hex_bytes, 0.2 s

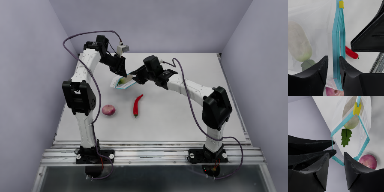R -61 660 524, -53 57 62, 37 82 -44, 30. L -113 670 540, 72 68 13, 53 -43 -73, 22. Camera 856, 0 86 50, 100 0 0

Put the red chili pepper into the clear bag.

7808CD79A71786367897B800800800800800800D02
